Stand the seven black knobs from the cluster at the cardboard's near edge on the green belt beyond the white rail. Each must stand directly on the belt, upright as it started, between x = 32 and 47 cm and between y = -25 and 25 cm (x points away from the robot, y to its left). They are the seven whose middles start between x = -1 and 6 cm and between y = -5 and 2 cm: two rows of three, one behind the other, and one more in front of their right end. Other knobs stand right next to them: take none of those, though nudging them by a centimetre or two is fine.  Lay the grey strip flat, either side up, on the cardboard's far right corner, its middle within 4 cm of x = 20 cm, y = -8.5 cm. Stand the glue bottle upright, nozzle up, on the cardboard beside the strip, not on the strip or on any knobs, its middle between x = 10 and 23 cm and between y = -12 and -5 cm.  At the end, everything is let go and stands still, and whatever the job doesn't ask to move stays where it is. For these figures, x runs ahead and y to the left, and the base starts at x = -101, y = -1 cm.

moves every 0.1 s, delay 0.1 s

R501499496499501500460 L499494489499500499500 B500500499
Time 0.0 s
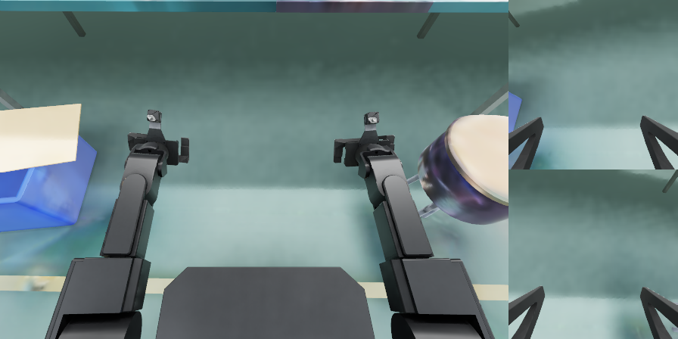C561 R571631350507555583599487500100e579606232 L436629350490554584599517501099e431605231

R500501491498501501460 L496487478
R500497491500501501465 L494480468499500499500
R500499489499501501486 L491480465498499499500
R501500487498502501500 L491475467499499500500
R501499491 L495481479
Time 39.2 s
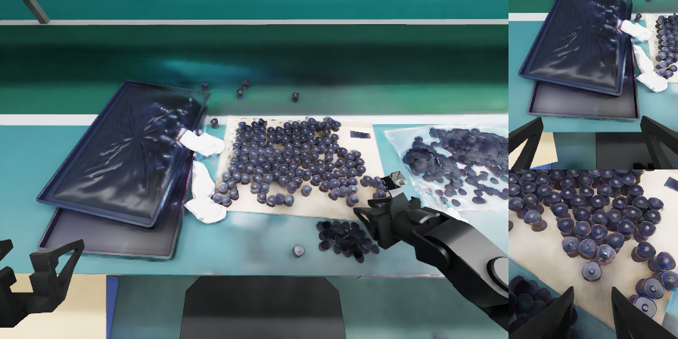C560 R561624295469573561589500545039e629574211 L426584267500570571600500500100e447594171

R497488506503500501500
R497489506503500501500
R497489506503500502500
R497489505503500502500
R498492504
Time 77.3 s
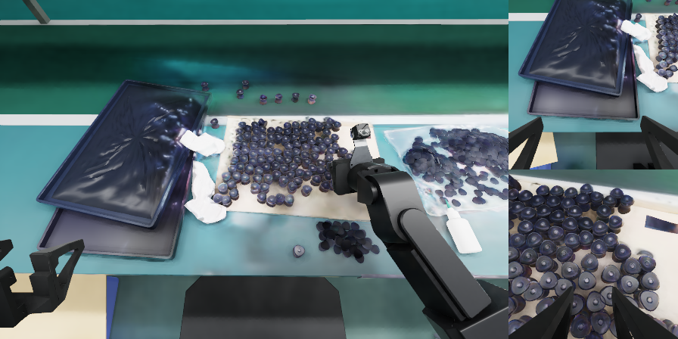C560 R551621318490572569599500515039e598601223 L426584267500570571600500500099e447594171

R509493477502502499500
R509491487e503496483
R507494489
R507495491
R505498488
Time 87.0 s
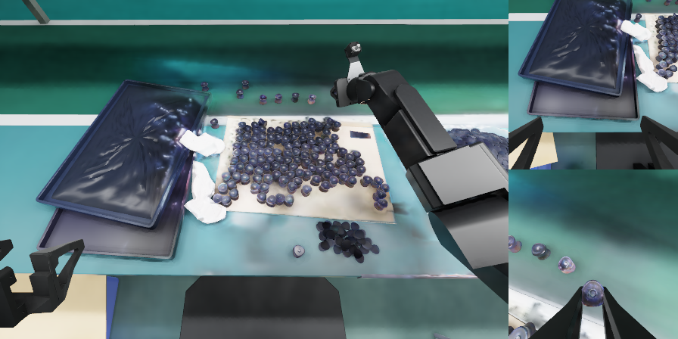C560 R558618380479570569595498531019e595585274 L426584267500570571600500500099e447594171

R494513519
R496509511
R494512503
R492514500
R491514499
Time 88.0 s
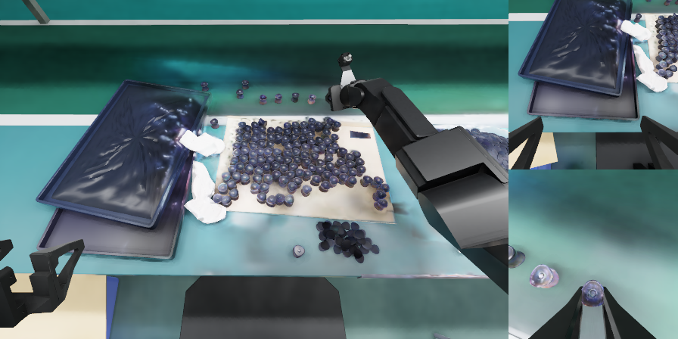C560 R558629387478570568595500531019e591582280 L426584267500570571600500500099e447594171

R491504500
R491501500
R492500500
R491500500
R491500500
R491500500
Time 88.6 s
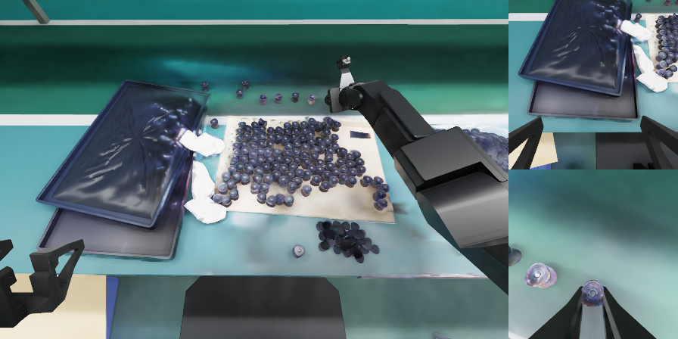C560 R558630386478571567595500531019e591582281 L426584267500570571600500500099e447594171

R493500500
R496500500
hold
hold
hold
R500486497499499500521
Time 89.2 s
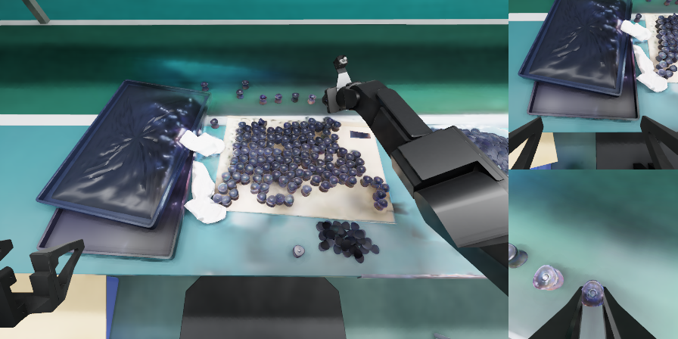C560 R556630387477571567595499533019e590582281 L426584267500570571600500500099e447594171

R500471493499499500521
R502465484503500501514
R509469473504501501500
R514482464
R512487463
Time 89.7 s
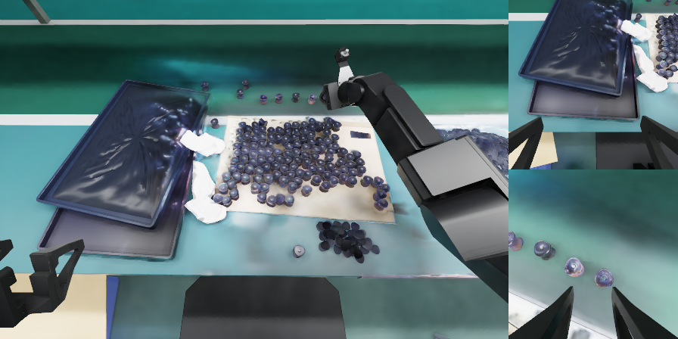C560 R554622379477572565594500534039e593585275 L426584267500570571600500500099e447594171

R509485466504501501500
R510488463503502500500
R510492473
R510491474
R512491470
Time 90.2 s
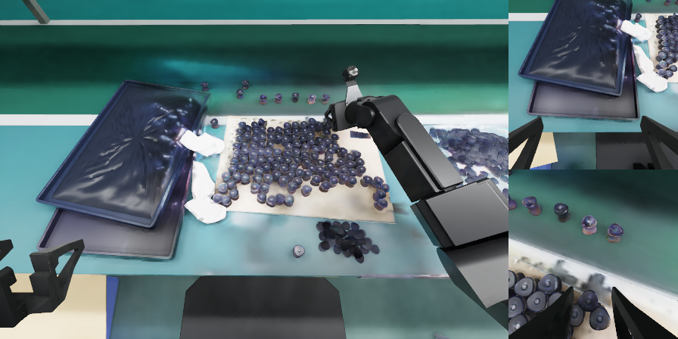C560 R554621362477572565594501533039e599592260 L426584267500570571600500500099e447594171

R514490463
R512496472
R510492474502501499500
R511490470e508504469
R512489462502501499500
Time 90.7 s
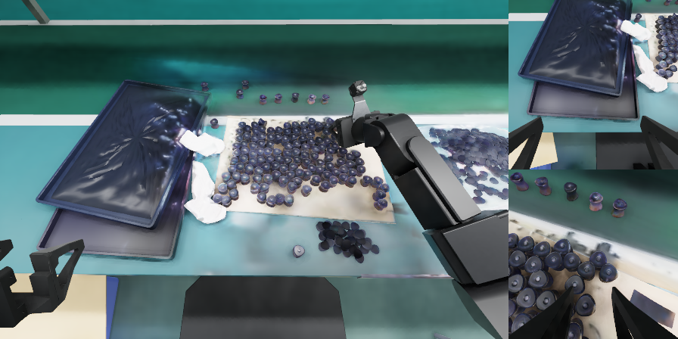C560 R556620349477571567595500532039e603594248 L426584267500570571600500500099e447594171

R510496471
R510492474
R512489471502502499500
R512491461
R509496471
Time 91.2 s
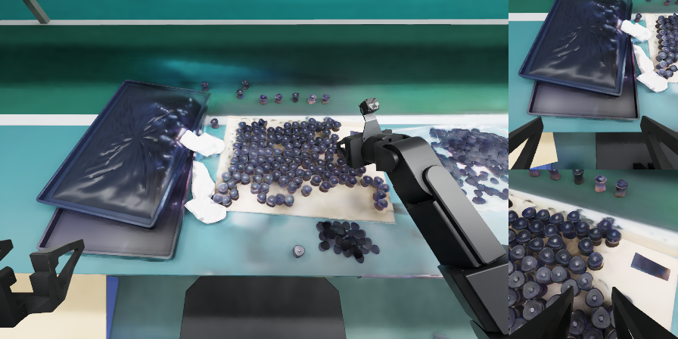C560 R557620334478571567595501530039e605596234 L426584267500570571600500500099e447594171

R509492474
R511490474503502499500
R510493469502501499500
R507497472
R509491486
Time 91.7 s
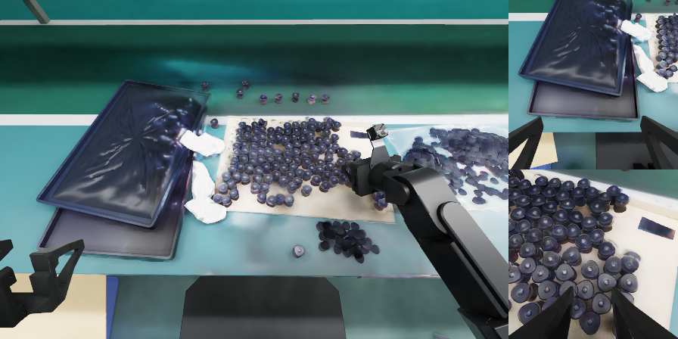C560 R558622319478572566595502530039e607595221 L426584267500570571600500500099e447594171

R509492490502501498500
R508495489502501498500
R506498487
R507498490
R508496493
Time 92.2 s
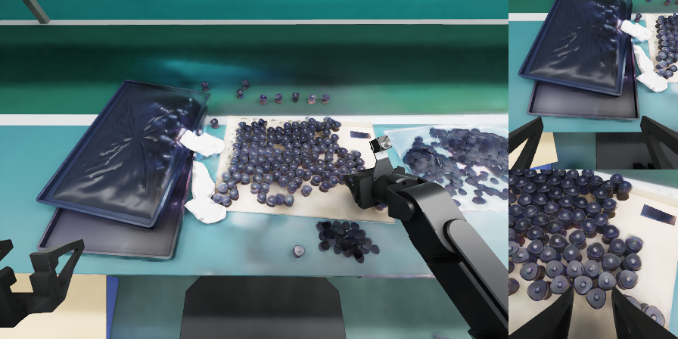C560 R558622313478572566596501529039e608594215 L426584267500570571600500500099e447594171

R509495493
R509496492
R508496492
R508495494
R507494497
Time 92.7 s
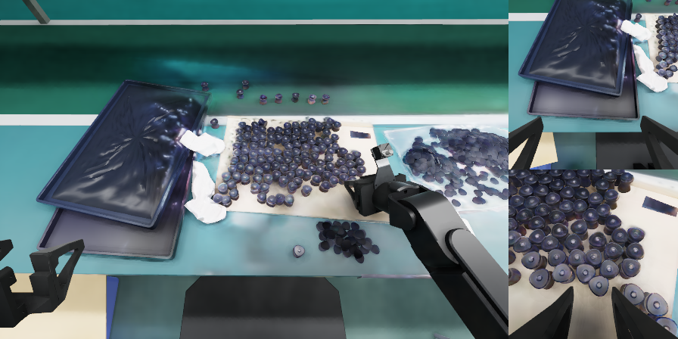C560 R559624310479572566596501529039e609593211 L426584267500570571600500500099e447594171

R508493500
R508493500
R508493500
R508493500
R505495500
R502497500
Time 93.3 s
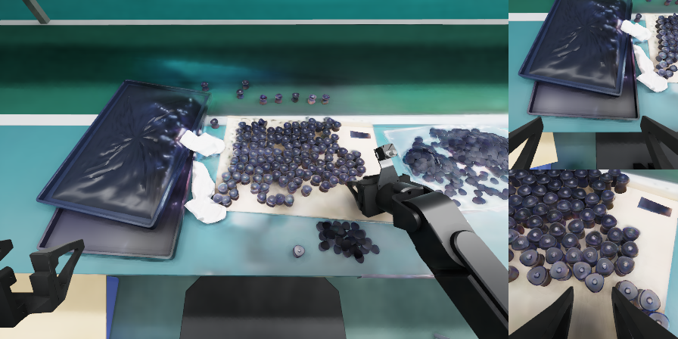C560 R560622310480571567596500529039e610593211 L426584267500570571600500500099e447594171

hold
hold
hold
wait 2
R501507500500500500489
R501514500500500500489
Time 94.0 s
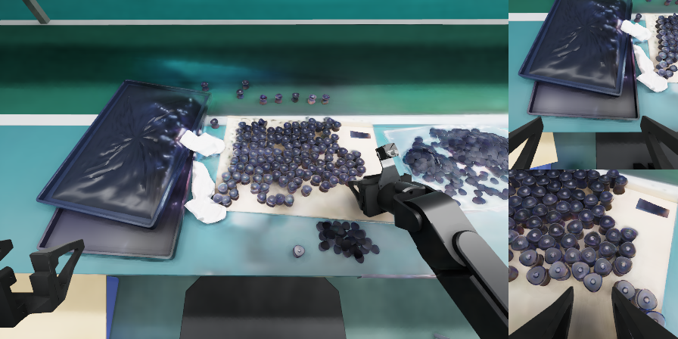C560 R561622310480570568596500529037e610592210 L426584267500570571600500500099e447594171

R502515498499501500494
R501518498
R499517499
R498516500
R496512502
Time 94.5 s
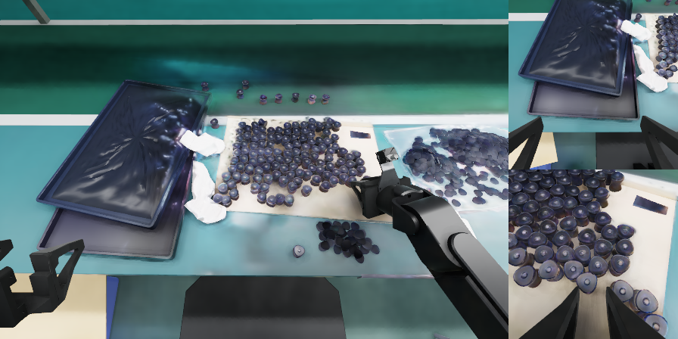C560 R562625311481569569596499528027e610592210 L426584267500570571600500500099e447594171

R494508505
R493509506
R492508508
R491506507
R492505505
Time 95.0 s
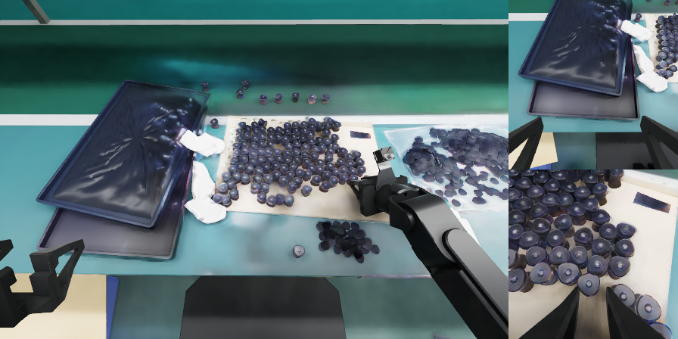C560 R562627312481570569596499528027e610593211 L426584267500570571600500500099e447594171

R493505502
R493505500
R493504501
R493504500
R493504500
R494503501
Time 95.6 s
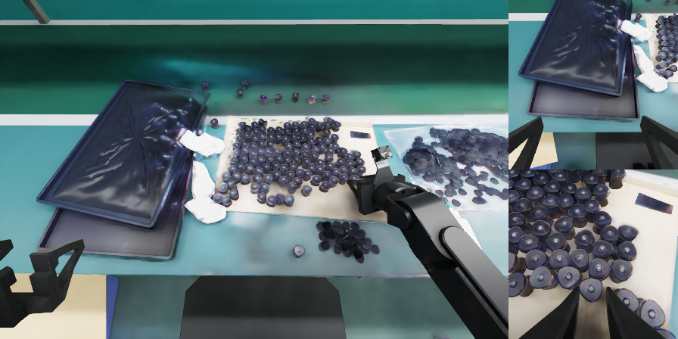C560 R561628313481570569596499528027e609594212 L426584267500570571600500500099e447594171

R497501501
hold
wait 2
R500500502500500500495
R501500503500500500495
R501499503500500500490
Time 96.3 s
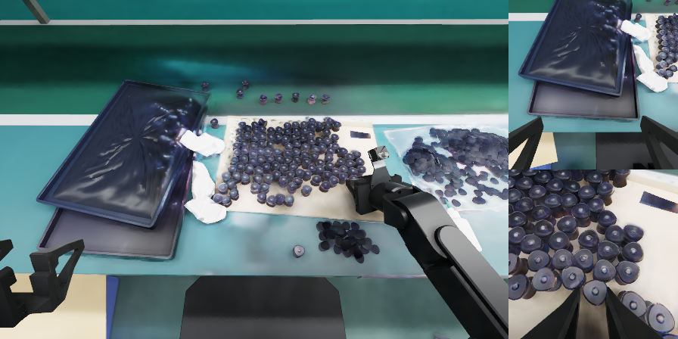C560 R561629314480570568596500528024e608594213 L426584267500570571600500500099e447594171

R500499501500500500490
R500499500500500500490
R500499500500500500495
R500499500500500500495
R500499500500500500495
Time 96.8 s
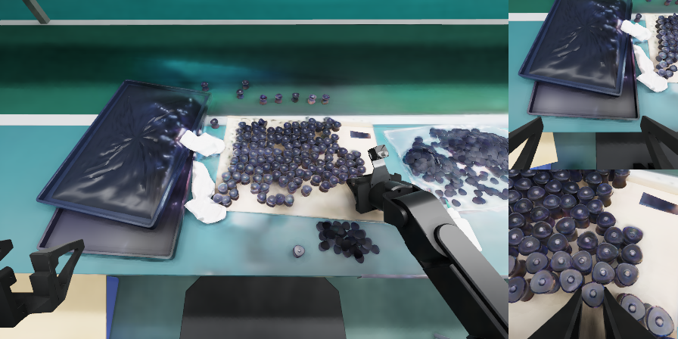C560 R561629314480570568596499528020e608594213 L426584267500570571600500500099e447594171

R501488499500500500505
R501477497
R502464500
R502455505
R507464523504499499500
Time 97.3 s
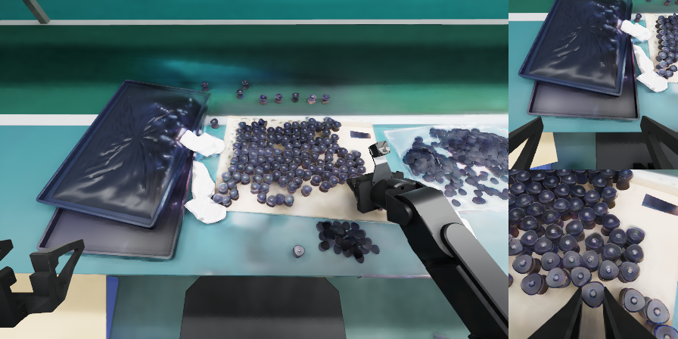C560 R559623312480573565596501529020e608594215 L426584267500570571600500500099e447594171

R508478537504499499500
R510490541
R510500526
R507503525
R504504530499499500500
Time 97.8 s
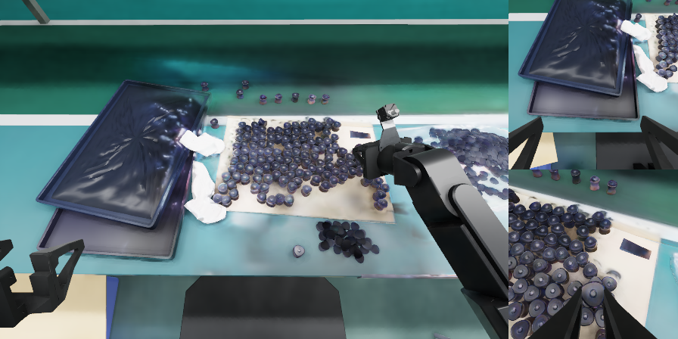C560 R562614327480570569596499529020e609594228 L426584267500570571600500500099e447594171

R505504538
R505501529
R503504526499500501500
R502504530
R503504538499499500500
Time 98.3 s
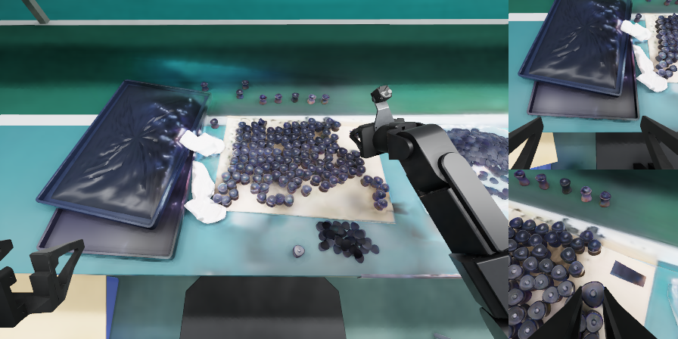C560 R563616342479571567595499530020e608593240 L426584267500570571600500500099e447594171

R503500529
R504504527
R502506530
R502506537
R503499529
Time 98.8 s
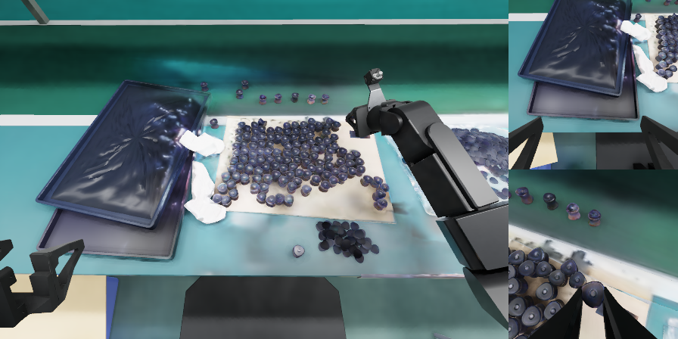C560 R564617358479571567595498532020e605591253 L426584267500570571600500500099e447594171

R504503526499500501500
R503505530
R504508536
R504501529
R504509525499500500500
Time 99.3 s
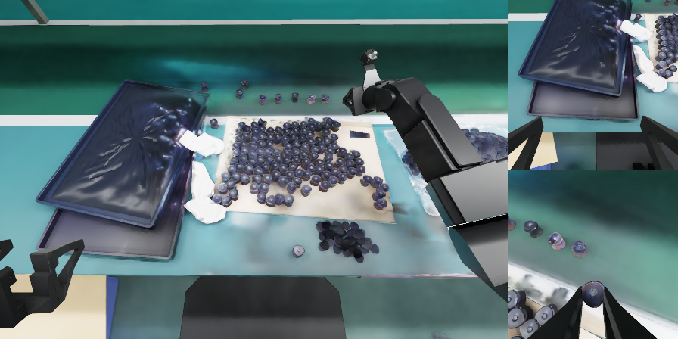C560 R566616374478570567595499532020e602586267 L426584267500570571600500500099e447594171

R504515525
R504521524
R504512523
R504507512
R503512503
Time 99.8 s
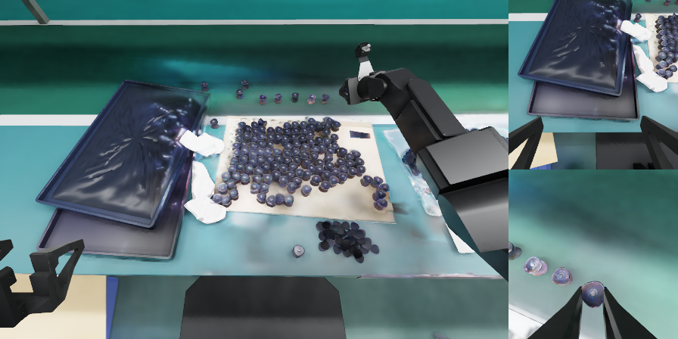C560 R567621385477570567594499533020e598580277 L426584267500570571600500500099e447594171

R501514500
R500516499
R499512500
R500509501
R500507502
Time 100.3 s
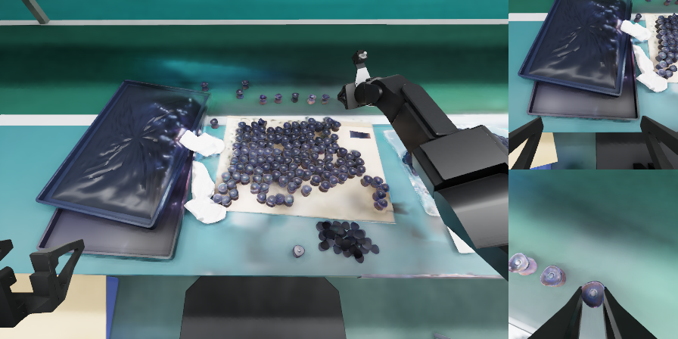C560 R567627386477571567595499533020e596580279 L426584267500570571600500500099e447594171

R500507502
R500508501
R500506500
R500502500
hold
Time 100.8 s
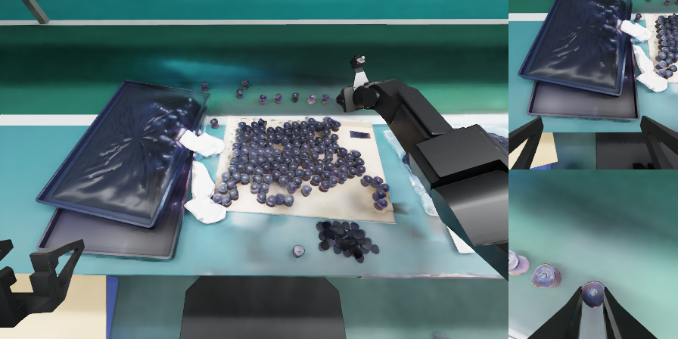C560 R567630386477571567595500533020e595580280 L426584267500570571600500500099e447594171

hold
hold
R499486497500499500520
R499472494500499500520
R498465484503498501514
R504470473504497501500
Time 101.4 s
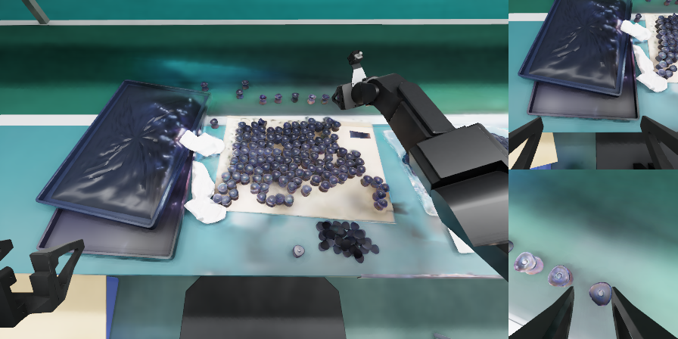C560 R564625385476573565594500535039e596580278 L426584267500570571600500500099e447594171

R508481466502497500500
R506487464502497500500
R501486465503496500500
R501490462503496500500
R504493475
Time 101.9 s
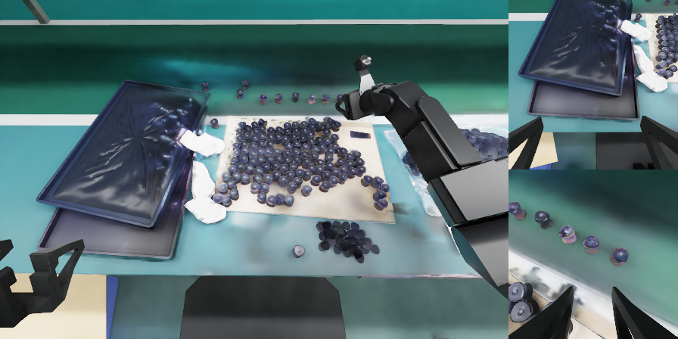C560 R563620369471572564591500541039e603586265 L426584267500570571600500500099e447594171

R505492475502498500500
R504492469501497500500
R504490462502496500500
R505496472
R503494474501497499500
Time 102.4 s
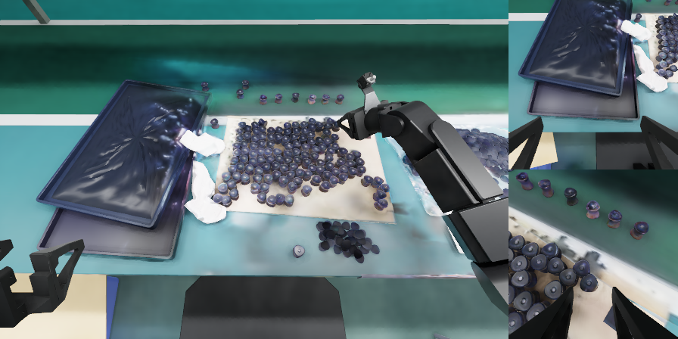C560 R561621354467571562589500547040e608589253 L426584267500570571600500500099e447594171

R502491470501497499500
R503490463502496500500
R503496472
R503495474501497499500e508499476
R502491470502496499500
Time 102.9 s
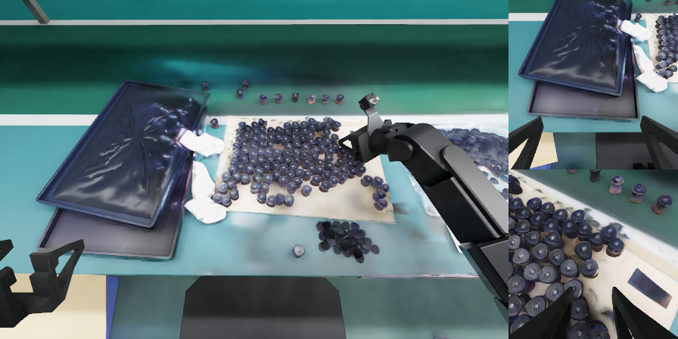C560 R559621340464572559586501551040e612589241 L426584267500570571600500500099e447594171

R502491462502496499500
R503497471500497499500
R503493475501497499500
R502491474502497499500
R503493470502497499500
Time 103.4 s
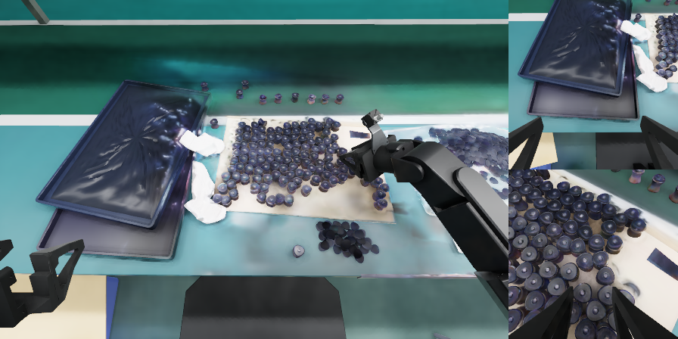C560 R557620327461572558583500556040e615589232 L426584267500570571600500500099e447594171

R502497472501497499500
R504494485
R506494489
R505497489
R505499487
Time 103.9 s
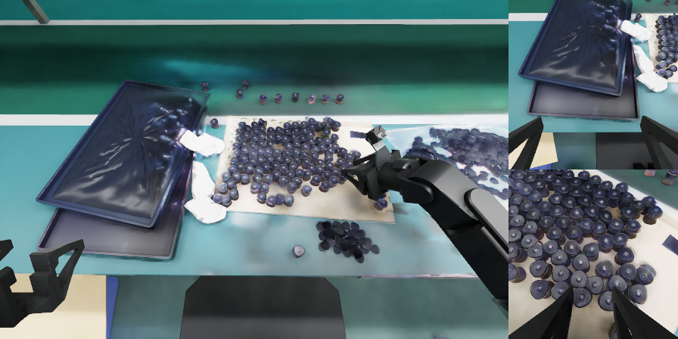C560 R556621317458571557581500559040e617588224 L426584267500570571600500500099e447594171

R505498489
R506496492
R507496492501499499500
R507497492
R507497493
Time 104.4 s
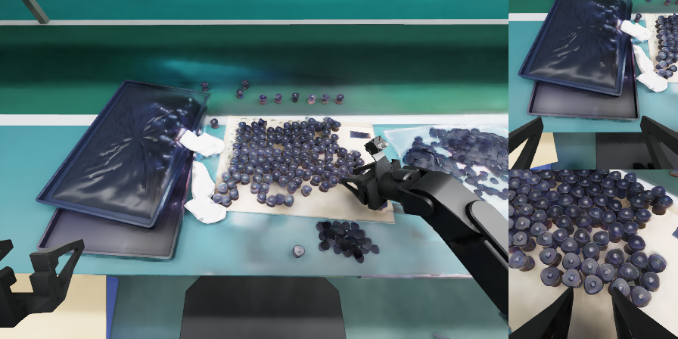C560 R556623313458571556581501559040e618587220 L426584267500570571600500500099e447594171

R505496495
R505495497
R505494499
R506494499
R506494499
R506495499
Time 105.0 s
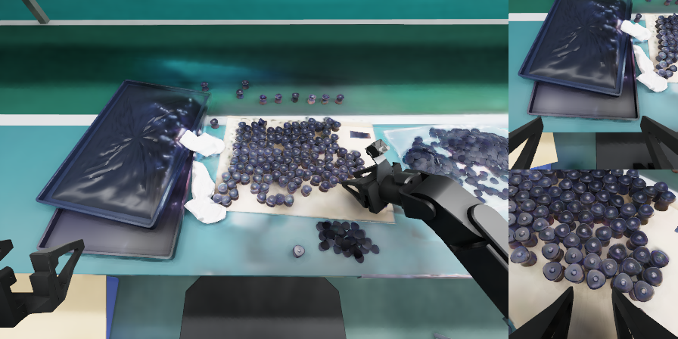C560 R556623312458571556580501559040e618587219 L426584267500570571600500500099e447594171

R504496499
R501498499
hold
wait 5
R499507503500500500488
R497513505500500500488
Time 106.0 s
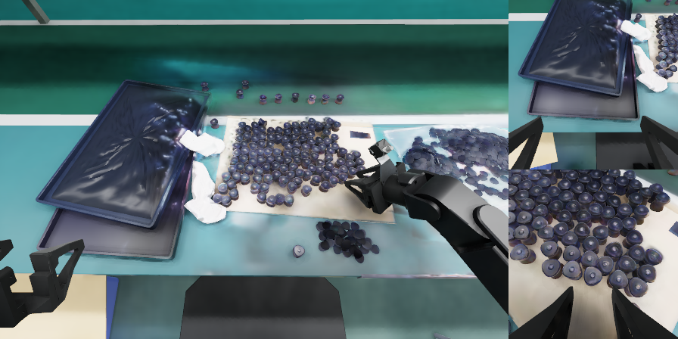C560 R557622312458571557580499560037e619586218 L426584267500570571600500500099e447594171

R496514504499500501494
R495517502
R493515503
R492514503
R491509504
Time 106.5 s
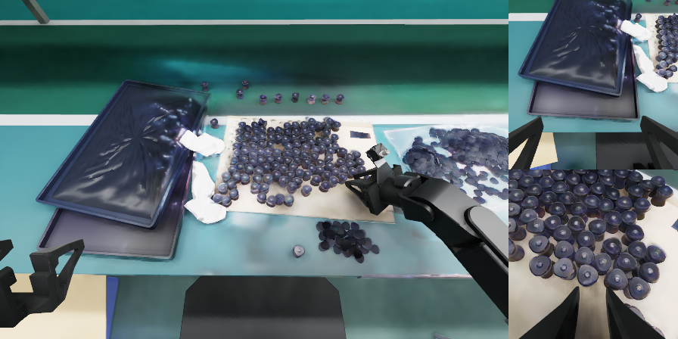C560 R558627313459571558580498560027e619586219 L426584267500570571600500500099e447594171

R489505506
R488503508
R488504508
R490505506
R492505503
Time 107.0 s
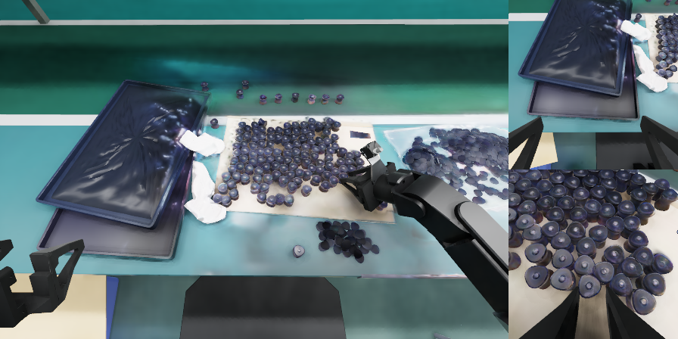C560 R556627315458570558580498560027e617588221 L426584267500570571600500500099e447594171

R494505501
R494504501
R494504501
R494504501
R495502501
R497501500
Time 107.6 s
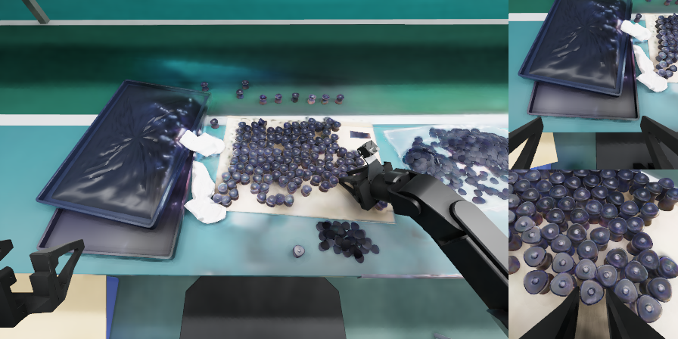C560 R555628316458570557580499560027e616589222 L426584267500570571600500500099e447594171

hold
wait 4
R499499501500500500495
R499499502500500500495
R499499501500500500490
R500499500500500500490
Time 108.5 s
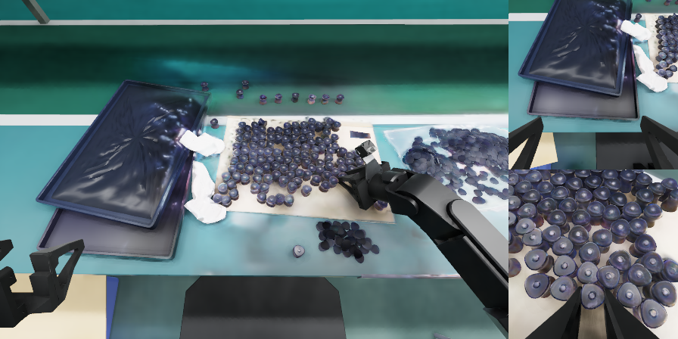C560 R554628316458570557580500560021e615589222 L426584267500570571600500500099e447594171

R500500499500500500490
R500500500500500499495
R502489498500500499495
R502478496500500500495
R503467498501500500505
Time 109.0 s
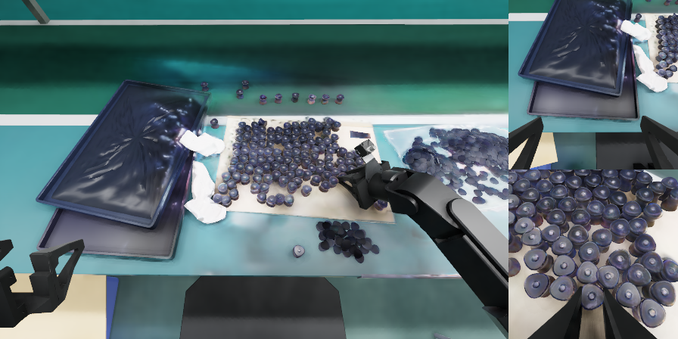C560 R554628316458572556580500560020e615589223 L426584267500570571600500500099e447594171

R505458503
R511468518503502499500
R515478533503503499500
R517485537503505499500
R519496536501506499500
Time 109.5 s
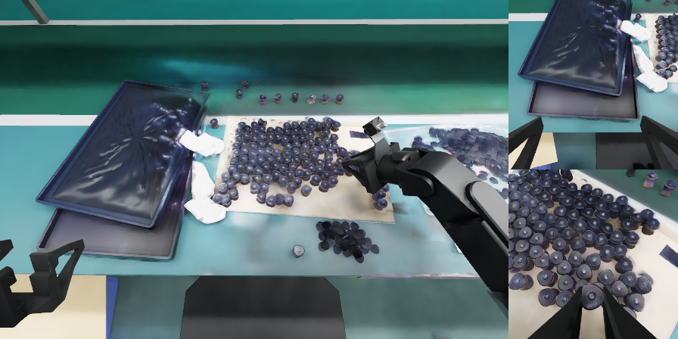C560 R555616322459571558581500559020e616588228 L426584267500570571600500500099e447594171

R517501535500505500500
R515502537499505500500
R514500538500505500500
R513502536500505501500
R513504534499505501500
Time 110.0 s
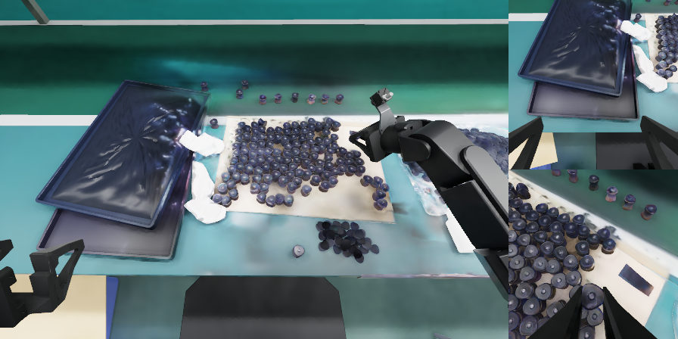C560 R563615340465571561586498551020e614588240 L426584267500570571600500500099e447594171

R513504535499505500500
R513503537499505500500
R512503536499504500500
R513504535500505500500
R514505535500505500500
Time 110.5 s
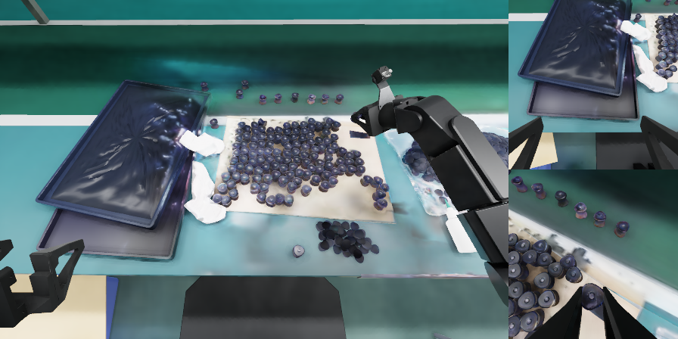C560 R568616357469570564589499545020e611586253 L426584267500570571600500500099e447594171

R513505534499505500500
R514504535499505500500
R514503536499505500500
R515505535499505500500
R513511531499504500500
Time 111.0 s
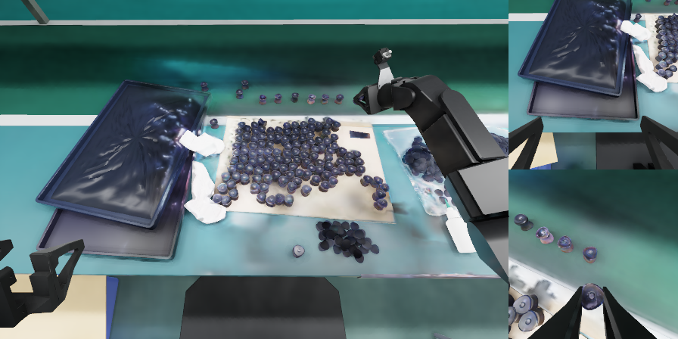C560 R574616375473570566592499538020e606582267 L426584267500570571600500500099e447594171

R512518525498504499500
R510521518497504500500
R508517514498503500500
R506510508
R504509503
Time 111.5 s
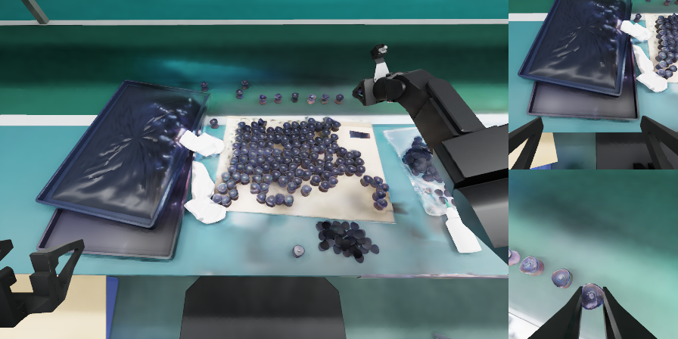C560 R577622386477570567594499534020e602577277 L426584267500570571600500500099e447594171

R502510501
R501511500
R501509501
R501507501
R501507501
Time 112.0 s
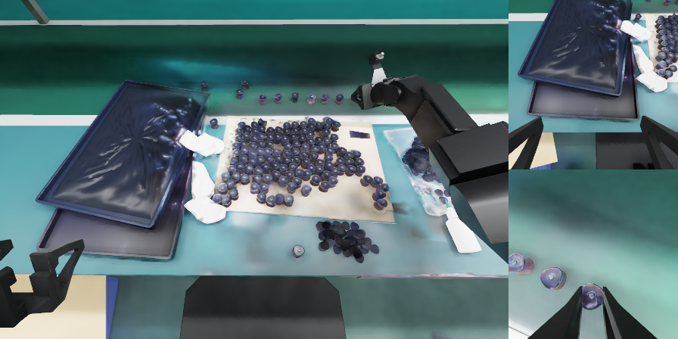C560 R578627386477571567594499533020e601577279 L426584267500570571600500500099e447594171

R500507501
R500506501
R501503501
hold
hold
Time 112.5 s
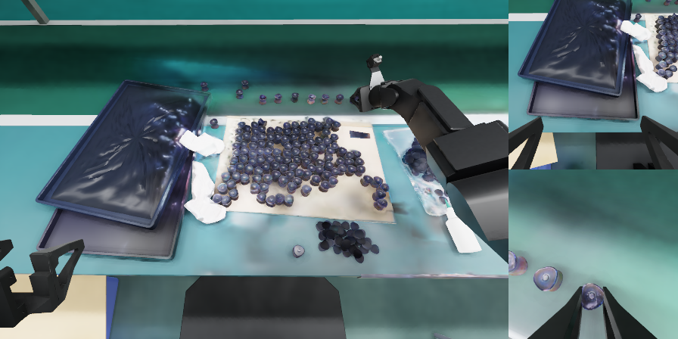C560 R578629387477571567594499533020e600576280 L426584267500570571600500500099e447594171

hold
hold
R500487497500500500520
R500474494500500500520
R494463481503498501513
R496463467503497500500
